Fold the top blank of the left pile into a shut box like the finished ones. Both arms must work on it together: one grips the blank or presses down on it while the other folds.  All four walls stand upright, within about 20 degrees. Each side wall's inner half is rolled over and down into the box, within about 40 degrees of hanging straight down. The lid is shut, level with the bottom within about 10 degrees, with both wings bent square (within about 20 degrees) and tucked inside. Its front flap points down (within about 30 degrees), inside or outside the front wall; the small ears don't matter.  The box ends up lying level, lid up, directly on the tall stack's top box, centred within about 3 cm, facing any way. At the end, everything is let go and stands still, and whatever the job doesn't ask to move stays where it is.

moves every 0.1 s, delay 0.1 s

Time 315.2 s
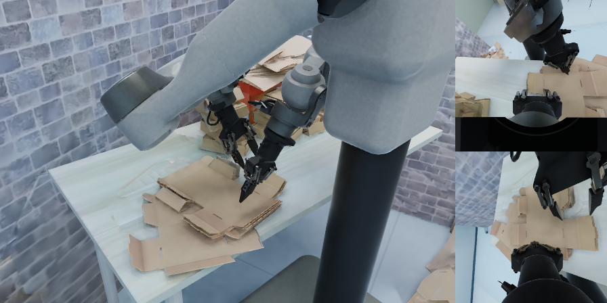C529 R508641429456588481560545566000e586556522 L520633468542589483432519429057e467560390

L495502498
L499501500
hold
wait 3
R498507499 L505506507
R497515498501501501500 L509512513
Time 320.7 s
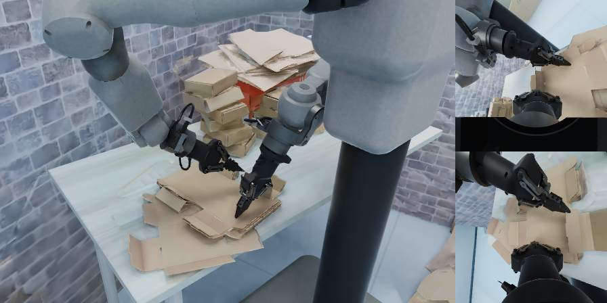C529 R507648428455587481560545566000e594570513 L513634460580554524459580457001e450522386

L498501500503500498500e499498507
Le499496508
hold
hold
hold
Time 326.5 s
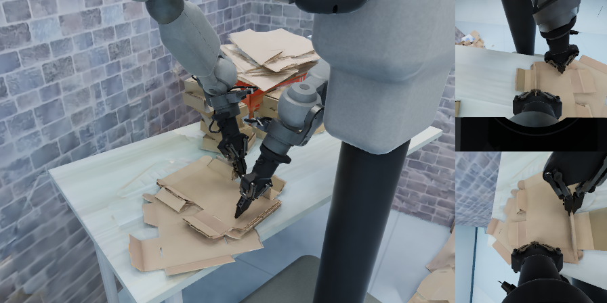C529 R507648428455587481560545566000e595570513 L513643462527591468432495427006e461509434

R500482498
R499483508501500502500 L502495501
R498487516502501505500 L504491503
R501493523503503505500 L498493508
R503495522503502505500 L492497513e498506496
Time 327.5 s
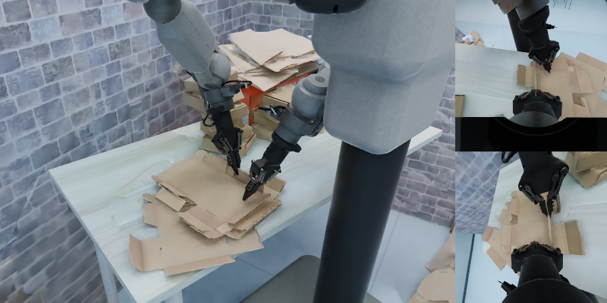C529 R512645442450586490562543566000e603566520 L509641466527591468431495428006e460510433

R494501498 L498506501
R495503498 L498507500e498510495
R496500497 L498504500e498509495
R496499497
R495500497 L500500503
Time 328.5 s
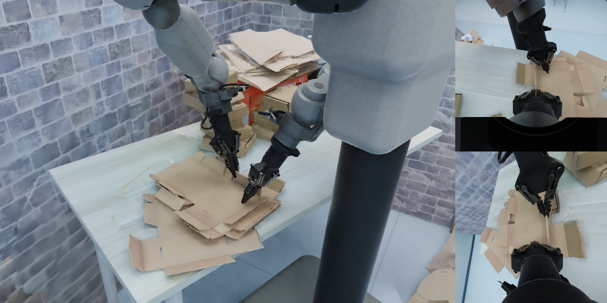C529 R511648443449585490561544566000e604567519 L508643466527591468431495428006e460512431

R498500497 L501500502
R498500497
R498500497
R498500497
R498500497
R498500497
R498500497
R498500497
R499500497
R499500497
R499500497
R498501497 L499497499500500500540
R498503497 L497495498500499500540
R499503497 L496482496503500497537
R500503498 L496471494505500494517
R500502498 L496470495506500495505
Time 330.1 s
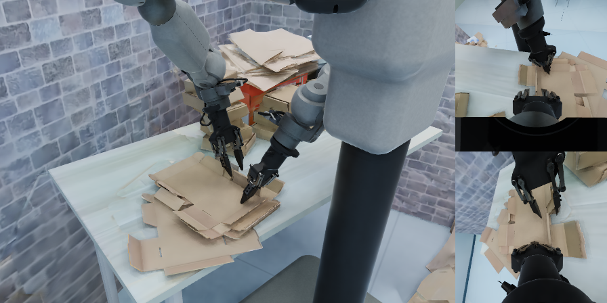C529 R510648442448585490560545566000e604567519 L508636467532591473432502426049e457510424

R500502498 L490485485510500499500e481494451
R500502498 L483497474514499502500e479500433
R500503498 L483501467515497502500
R500503498 L485500468515497502500
R500502498 L483501467515497502500
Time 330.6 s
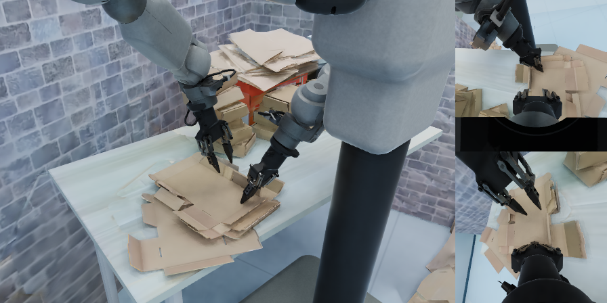C529 R510648442448585490560545566000e604567519 L498632459530595499434520427049e450506394

R501502498 L483501466515497502500
R501502498 L483502465513497501500e512507419
R500502498 L482502466512498499500e519508422
R500502498 L487502474509498499500
R501502498 L485502474507498498500
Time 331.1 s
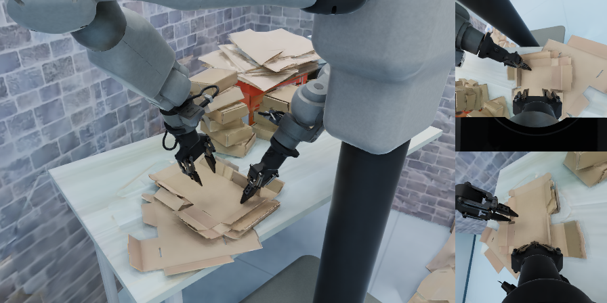C529 R510648442448585490560545566000e604567519 L487632446528593525437537432049e455508358

R501502498 L483502471507499497500
R500502498 L477505468506497498500
R500502498 L477504470505498497500
R501502498 L476505468504499495500
R501502498 L475505470503499496500
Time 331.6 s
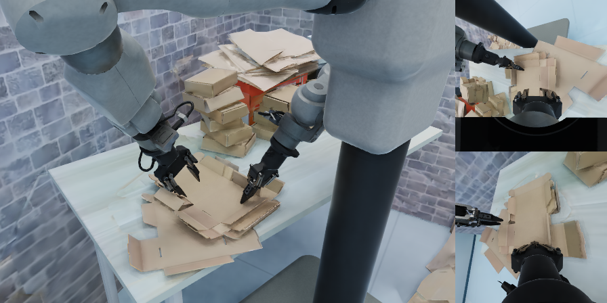C529 R510648442448585490560545566000e604567519 L478631434534586538440551438049e463508341

R500502498 L481519476503499496500
R500502498 L488532482504499495500
R501502498 L494527483501500497500
R501502498 L504518494
R500502498 L515513509
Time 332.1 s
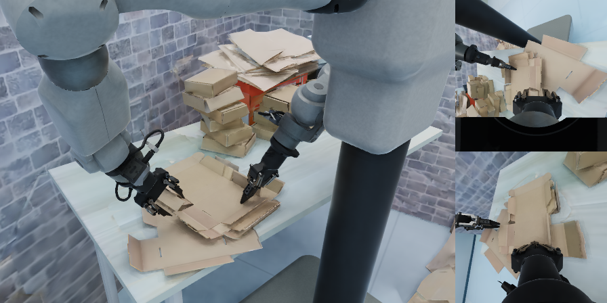C529 R510648442448585490560545566000e604567519 L472639430538581544444558441049e462509342

R500502498 L522510513
R501502498 L524507512
R501502498 L518497508497501501500
R500502498 L512489502496501502500e506500490
R500502498 L509486504495500504500e506500489
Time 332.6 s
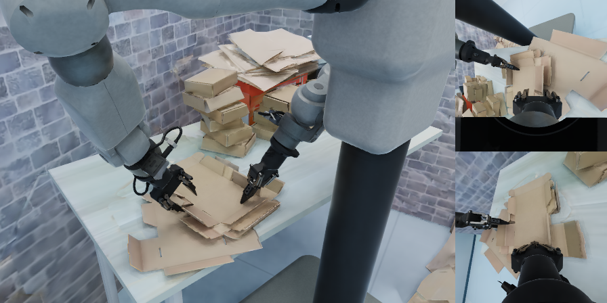C529 R510648442448585490560545566000e604567519 L479639436537584541443555439049e459510348

R501502498 L511489505493500506500
R501502498 L516491509492501507500
R500502498 L516493512491501508500
R500502498 L519498514488501510500
R501502498 L520502515487501512500
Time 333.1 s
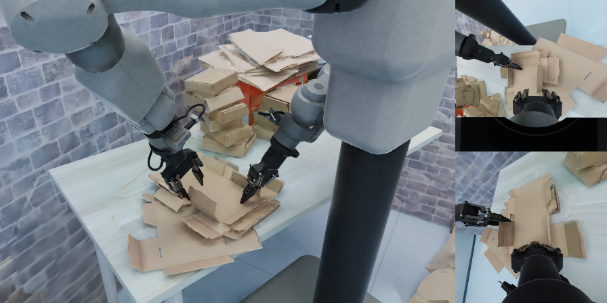C529 R510648442448585490560545566000e604567519 L482636440525593528438537431049e458510351

R501502498 L522505515487502511500
R500502498 L521509512487502511500
R500502498 L513498506490502509500e492511539
R501502498 L509484501492501506500e497504518
R501502498 L496487490493500506500
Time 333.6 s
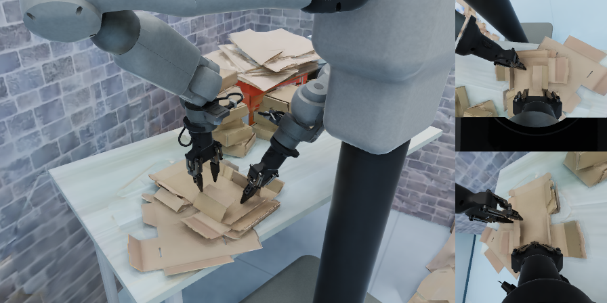C529 R510648442448585490560545566000e604567519 L489636447506600507432510427049e450513375

R500502498 L488495483493501506500
R500502498 L490511484495500504500
R501502498 L497521491
R501502498 L500517493
R500503498 L499514492
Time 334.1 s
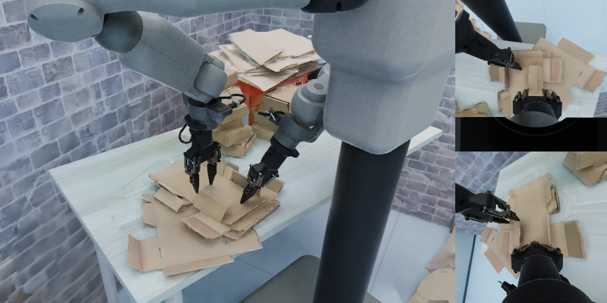C529 R510648442448585490560545566000e604567519 L487637444500600501432501427049e450514378

R500503498 L498515493
R501502498 L498512492e501508498
R501502498 L496508490500500499500e502505488
R501502498 L495507489501500498500
R501502498 L494507489
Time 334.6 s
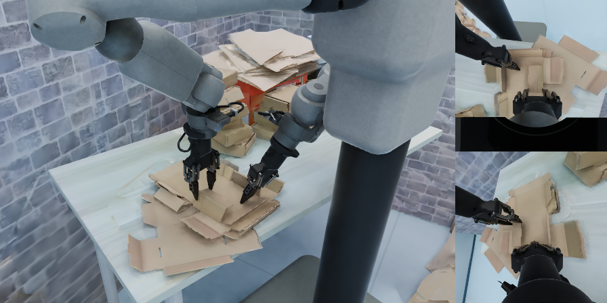C529 R510648442448585490560545566000e604567519 L486642443502600503432504427049e450517377

R501502498 L495505489500500499500
R501502498 L496503489
R501502498 L495502488500500500500
R501502498 L496502491
R501502498 L497502490500500499500
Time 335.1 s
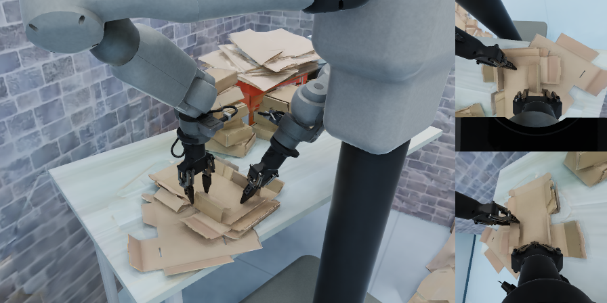C529 R510648442448585490560545566000e604567519 L484643441503600505432506427049e451516372

R501502498 L498502490
R501502498 L497502491
R501502498 L499502493
R501502498 L499502494
R501502498 L499502494
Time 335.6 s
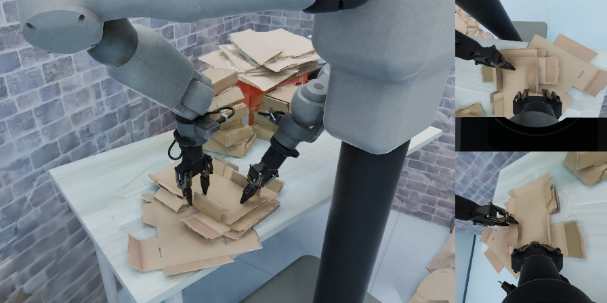C529 R510648442448585490560545566000e604567519 L483643440505600506432508427049e451515369

R501502498 L499502494
R501502498 L500501496
R501502498 L500500497
R501502498
R501502498
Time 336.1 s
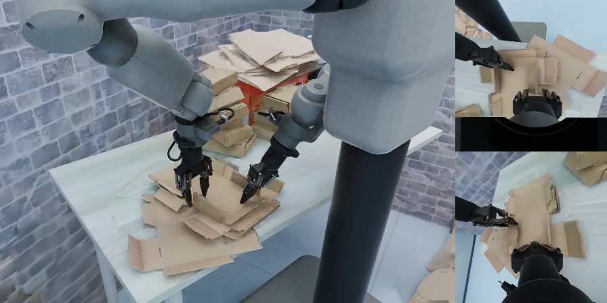C529 R510648442448585490560545566000e604567519 L483643439504600505432507427049e451515369

R501502498
R501502498
R501502498
R501502498
R501502498
R501502498 L498503498
R501503498 L496506495499500501500
R501502498 L494506492498500502500
R501502498 L493505492
R501502498 L495503495499499501500
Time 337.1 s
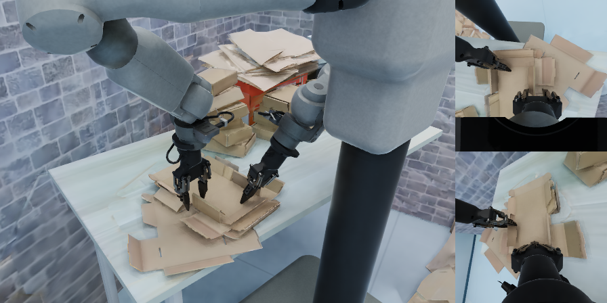C529 R510648442448585490560545566000e604567519 L481645437502600504431504428049e451515369

R501502498 L501499501500499499500
R501502498 L507494508502500497500
R501502498 L506495508502500498500
R501502498 L502497505
R501502498 L501499502
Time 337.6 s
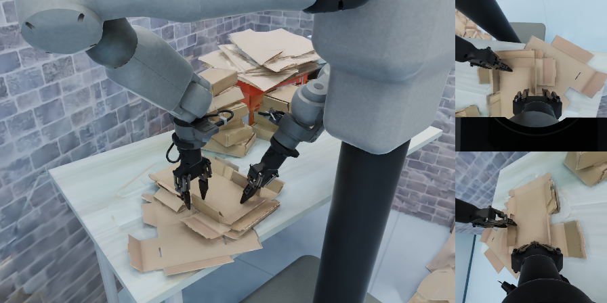C529 R510648442448585490560545566000e604567519 L482644437504600505432506427049e451515368

R501502498 L500500502
R501502498 L500500502
R501503498
R501502498
R501502498
R501502498
R501502498
R501503498
R501503498
R501502498
R501502498 L500500500500500500460
R501502498 L500500500500500500460
R501502498 L500500500500500500462
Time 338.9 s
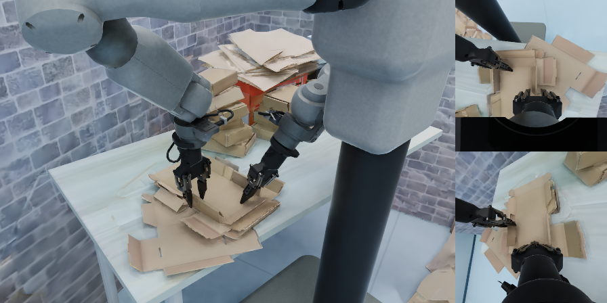C529 R510648442448585490560545566000e604567519 L482644438504600505432507427028e451515368

R501502498 L500500500500500500481
R501503498 L500500500500500500495
R501503498 L500500500500500500495
R501502498 L500500500500500500495
R501502498
R501502498
R501496496498499501500
R501489494497499502500
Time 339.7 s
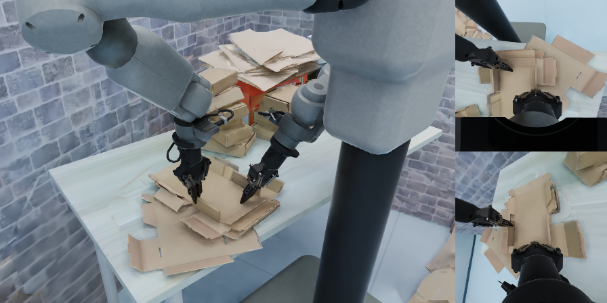C529 R510648442448585489560545566000e605567520 L482644438504600505432507427006e451515368

R501484492496499503500
R497479491495499505500
R505479486490498504500
R514479480486496504500
R518489481486495504500
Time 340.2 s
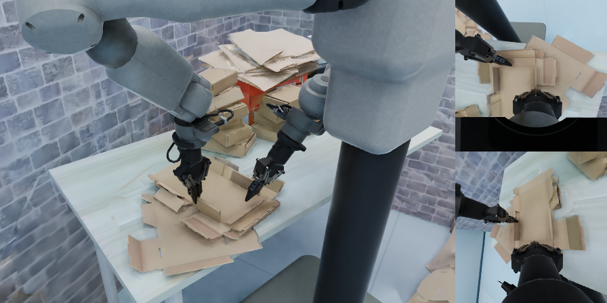C529 R514642437446581478556554562000e610565522 L482644438504600505432507427006e451515368

R518499483487496504500
R510512492491498504500
R502520500496500504500
R497514504499502503500
R495503501
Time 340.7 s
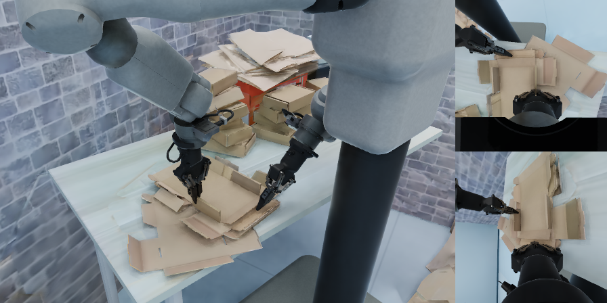C529 R520647432442573464551567555000e622564524 L482644438504600505432507427006e451515368

R493494500500501503500
R492491502501501503500
R492488501
R491486501501501501500
R489485503503501501500
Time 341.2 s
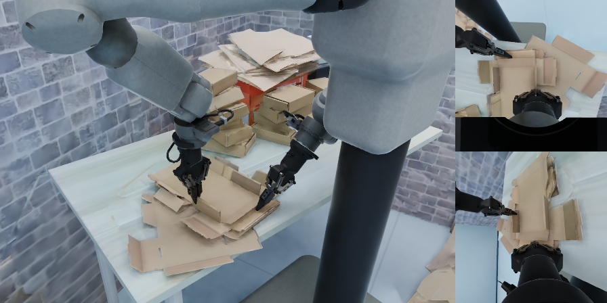C529 R520647434442574466551566555000e622564523 L482644438504600505432507427006e451515368

R487484502504501501500
R485485503505501500500
R484486503505501500500
R485487500503501501500
R487488499502500502500
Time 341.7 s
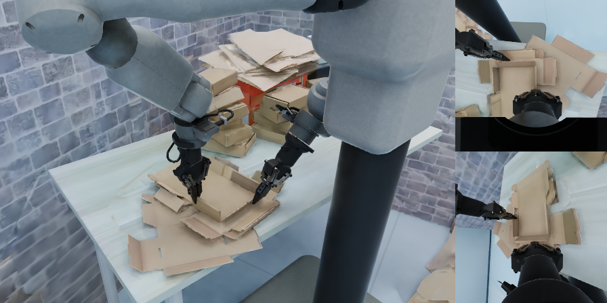C529 R517644437444579474556558559000e617564523 L482644438504600505432507427006e451515368

R489490500502500501500
R489490501503500501500
R488490500503500501500
R488490500502501501500
R489490500502501501500
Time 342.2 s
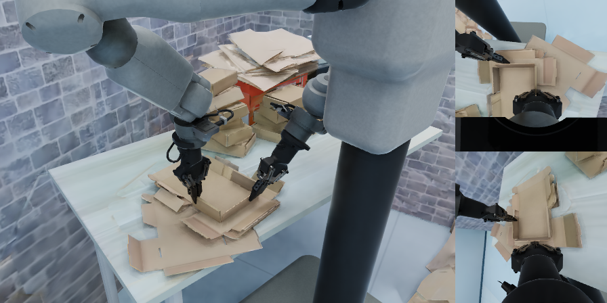C529 R515643438446582479557554562000e612565523 L482644438504600505432507427006e451515368

R491492499
R492492497
R493493498
R493494498
R493494498
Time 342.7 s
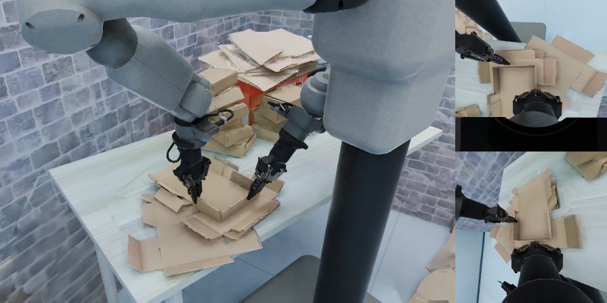C529 R514642438446582481558552563000e610565522 L482644438504600505432507427006e451515368

R495495498
R497496499
R498497499
hold
hold
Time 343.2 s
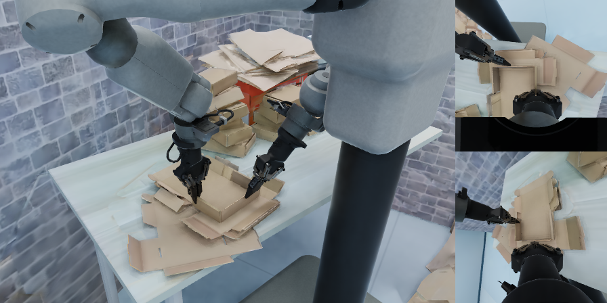C529 R513641438445581481557553562000e609565522 L482644438504600505432507427006e451515368

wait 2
R501496498503498495500 L499496500500500500540
R503492497506497490500 L498493500500500500540
R496482497504498495500 L494480503501499500537
R493479498502500501500 L491469506501499500517
R497485502 L491469508501500500505
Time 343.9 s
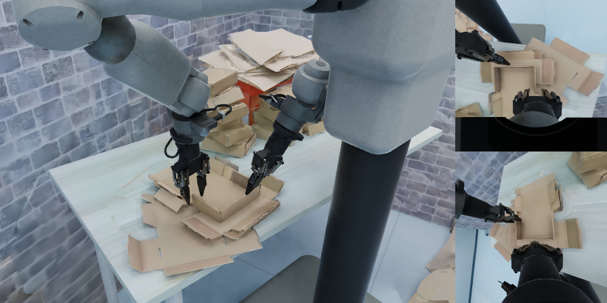C529 R513637438452587485560545566000e602564521 L481639438505600504432507427047e452514367

R494495503502501501500 L497484521503500501500
R489503505503501502500 L501496533504500501500
R490507504502501502500 L503500531503500500500e496510519
R493513505502502502500 L501501531504499500500e497511517
R494518507503502502500 L501502534504499500500
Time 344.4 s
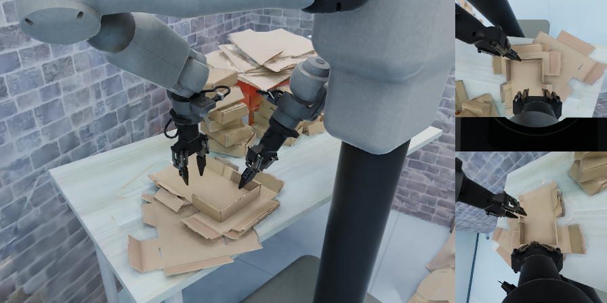C529 R508635440448584489560545566000e599565520 L481633451505599510432510427049e451513372

R497519505503501501500 L501501531504500500500
R497518506502502502500 L501502531504499501500
R495520506502502502500 L501502533504499501500
R498520506503502501500 L502501531504500500500
R500515503 L500501531504499500500e501512517
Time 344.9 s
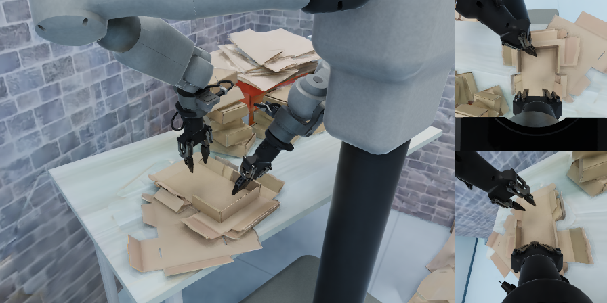C529 R504643443444583494560545566000e600567519 L482634466504599516432515428049e450517382

R502512499 L502502534504499500500e501514520
R502510500 L502501531503499500500
R502511500 L501501531503499501500
R502512500 L500502535504499501500
R503511500 L501501531504499500500
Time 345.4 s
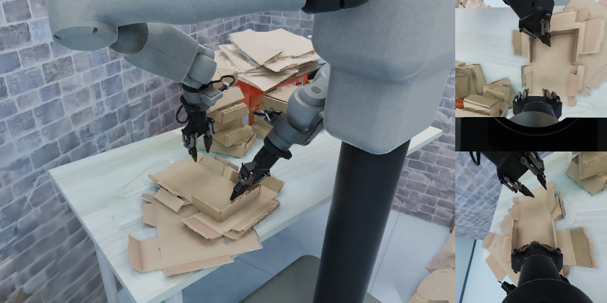C529 R504647444443582495560545566000e600568517 L484635482504597522433519428049e450521391

R503507500 L498508516
R504505500 L498515504
R504505500 L499519499e503515500
R504505500 L499520498e504515500
R504505500 L496511496
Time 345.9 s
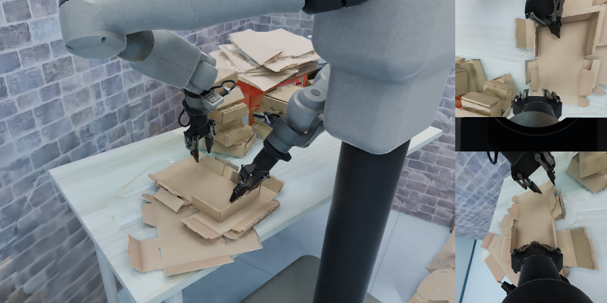C529 R503648444443582495560545566000e600568517 L484640487504597525433521428049e451525396

R504505500 L492502495
R504505500 L491496493
R504505500 L492493493
R504505500e505504497 L491495490
R504505500e506504497 L489497488
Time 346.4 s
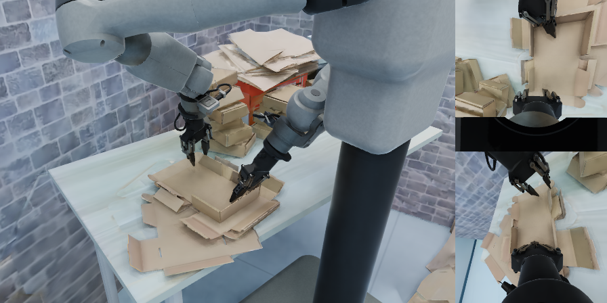C529 R503648444443582495559545567000e600568517 L480640484504597525434521428049e451525392

R505505500 L491499490
R504505501 L495500495
R504505501 L500492500
R504504501 L502485502
R504504501 L498480499
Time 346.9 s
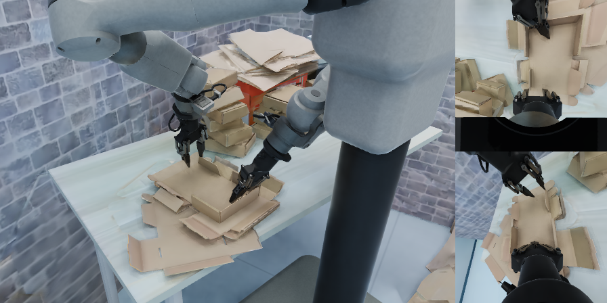C529 R503648443443582495559546566000e601569516 L478639481504597524434521428049e450524388

R504505501 L493479494e499495481
R504505501 L483488484e501497472
R504504501 L478496477
R504504501 L479500477
R504505501 L480500477
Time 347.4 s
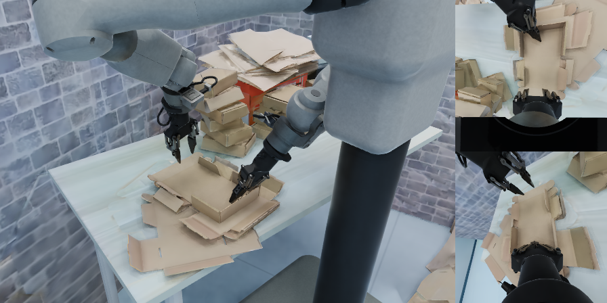C529 R503648443443582495559546566000e601569516 L471633475504597525434521428049e451521378

R504505501 L478500475
R504504501 L478501476
R504504501 L479500478
R504505501 L476500476e507498473
R504505501 L476501476e507499475
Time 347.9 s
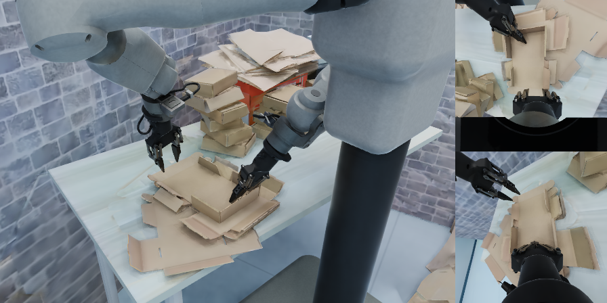C529 R503648443443582495559546566000e601569516 L460633461504597524433521429049e452518367

R504504501 L488514489
R504504501 L497527499
R504505501 L503520502
R504505501 L505507502
R504504501 L506496508
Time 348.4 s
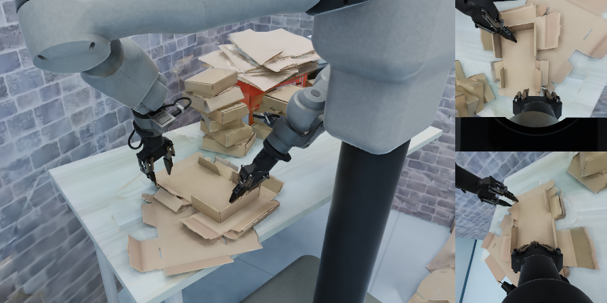C529 R503648443443582495559546566000e601569516 L458640459504597524434521428049e453520365

R504504501 L508493509
R504505501e506504498 L509493513
R504505501e506504497 L510496514
R505505501 L507497510
R505505501 L504498506
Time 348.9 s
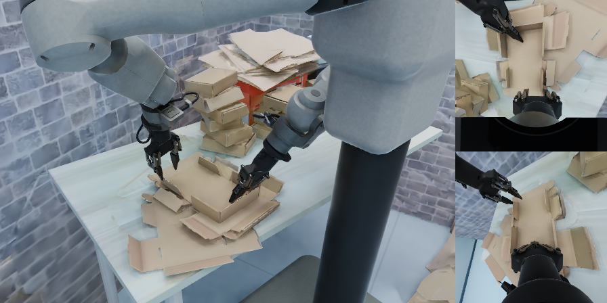C529 R503648443443582495559546566000e602570516 L462638464504597524434521428049e452521368

R505505501 L503499505
R505505501 L502494504
R505505501 L499491500
R505504501 L497490499
R505504501 L497492499
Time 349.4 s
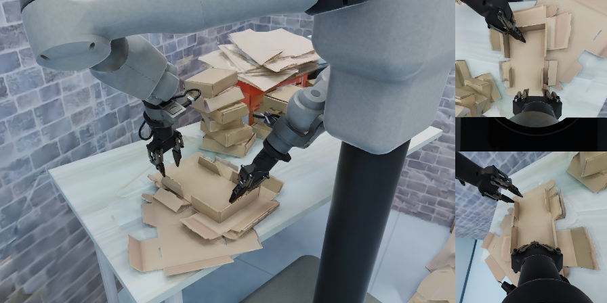C529 R503648443443582495559546566000e602570516 L463637464504597524434521428049e452521368

R505505501 L498493500
R505505501 L498493500
R505504501 L498493500
R505505501 L498494500
R505505501 L498495499
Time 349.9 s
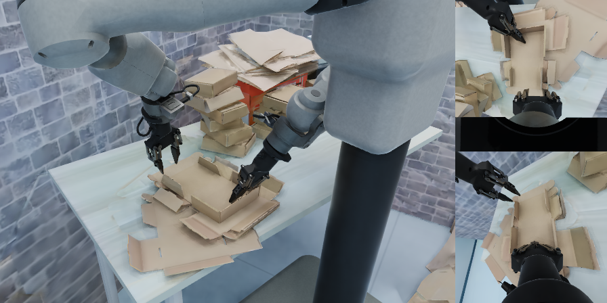C529 R503648443443582495559546566000e602570516 L462634464504597524434521428049e453519367

R505504501 L499496500
R505504501 L499497501
R505505501 L499498501
R505505501
R505505501
R505504501
R505504501
R505505501
R505505501
R505505501
R505504501
R505504501
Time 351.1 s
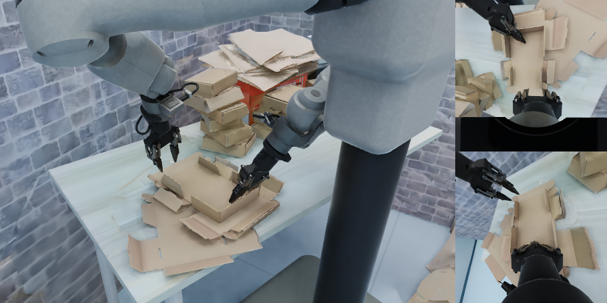C529 R503648443442582495559546566000e602570516 L462633464504597525434521428049e453519364

R505505501
R505505501 L491501496505500495460
R505504501 L482501492511500490460
R505504501 L470504485512498489462
R505505501 L472505486511499489481
R505505501 L472506488511499490500
